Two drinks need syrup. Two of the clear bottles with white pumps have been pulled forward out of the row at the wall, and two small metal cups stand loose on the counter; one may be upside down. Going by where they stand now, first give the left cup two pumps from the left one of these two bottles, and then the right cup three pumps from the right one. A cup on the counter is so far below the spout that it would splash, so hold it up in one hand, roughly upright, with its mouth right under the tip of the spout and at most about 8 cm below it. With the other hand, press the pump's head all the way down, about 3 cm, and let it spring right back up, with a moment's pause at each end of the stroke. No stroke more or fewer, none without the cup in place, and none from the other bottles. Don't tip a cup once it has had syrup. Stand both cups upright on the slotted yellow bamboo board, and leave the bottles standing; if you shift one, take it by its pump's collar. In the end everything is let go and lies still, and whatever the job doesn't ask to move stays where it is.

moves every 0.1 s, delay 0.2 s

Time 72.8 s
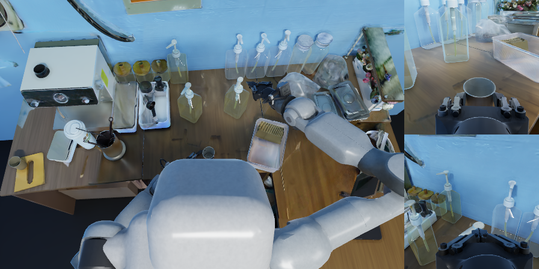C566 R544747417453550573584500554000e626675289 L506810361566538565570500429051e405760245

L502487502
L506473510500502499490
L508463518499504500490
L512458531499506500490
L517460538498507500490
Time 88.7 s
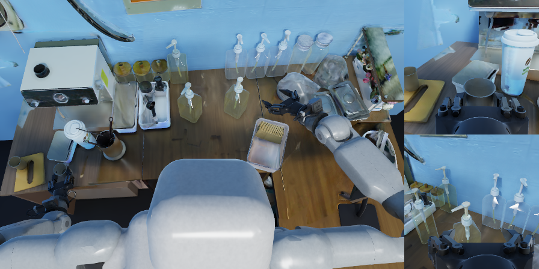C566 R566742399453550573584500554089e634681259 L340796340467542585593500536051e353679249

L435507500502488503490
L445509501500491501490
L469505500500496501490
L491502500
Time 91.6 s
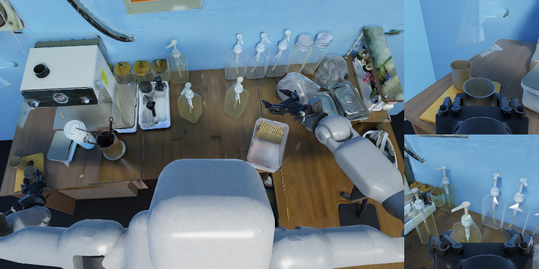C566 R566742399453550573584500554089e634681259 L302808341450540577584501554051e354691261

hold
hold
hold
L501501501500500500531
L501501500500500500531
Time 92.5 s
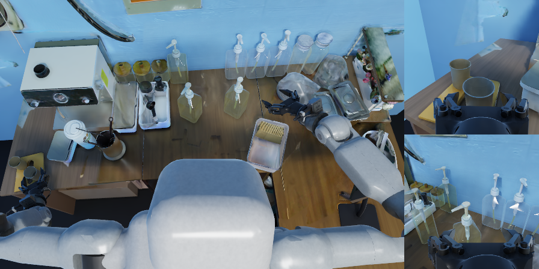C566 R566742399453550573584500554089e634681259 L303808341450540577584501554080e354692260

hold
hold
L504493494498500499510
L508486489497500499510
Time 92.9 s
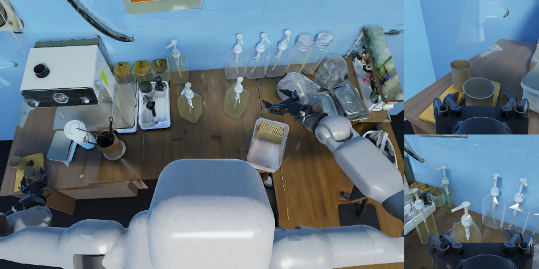C566 R566742399453550573584500554089e634681259 L302808341450540577584501554080e354691260

L513473482496500497507
L522467477495500495500
L523462475495500494500
L526465477495500494500
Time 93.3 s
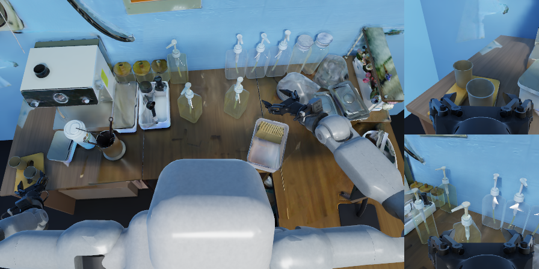C566 R566742399453550573584500554089e634681259 L305801334451546574584502554089e353681253

L519473484496500496500
L514482490498500497500
L508492496
L503498499
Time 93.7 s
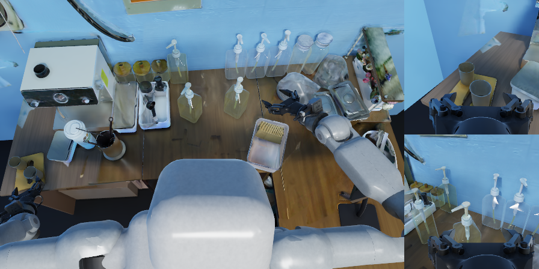C566 R566742398453550573584500554089e634681259 L313788324454554570584501555089e355664242

hold
hold
hold
hold
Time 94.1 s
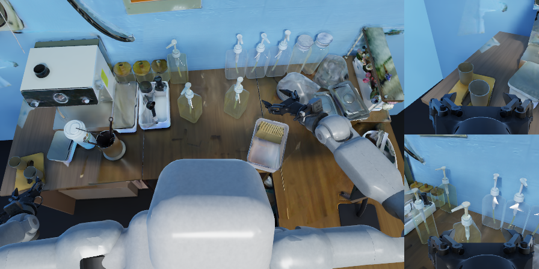C566 R566742398453550573584500554089e634681259 L313787324454555570584501555089e356662241

hold
hold
hold
hold
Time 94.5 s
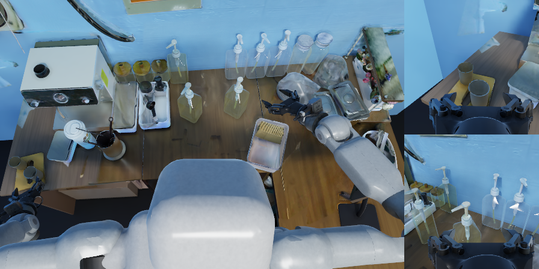C566 R566742398453550573584500554089e634681259 L313787324454555570584501555089e356662241

hold
hold
hold
hold
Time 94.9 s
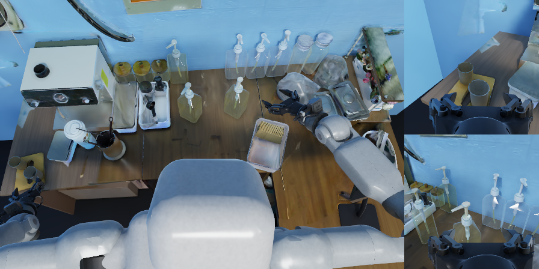C566 R566742398453550573584500554089e634681259 L313787324454555570584501555089e356662241

hold
hold
hold
hold
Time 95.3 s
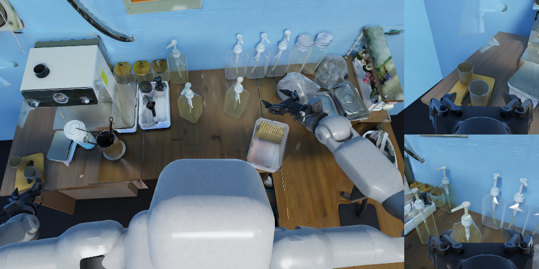C566 R566742398453550573584500554089e634681259 L313787324454555570584501555089e356662241

done
